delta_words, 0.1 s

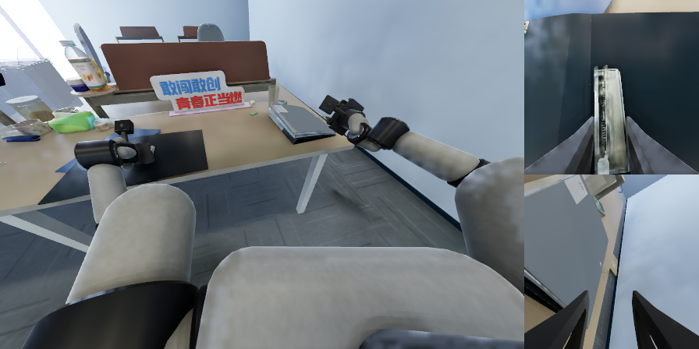R 264 236 552, -16 22 96, 47 -84 27, 37. L -443 354 448, -25 59 77, 96 3 29, 28. Base. Camera 383, 0 72 69, 100 0 0

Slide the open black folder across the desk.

R right 0 open 1 L right 6 near 25 ccw 1 close 16 B500500500
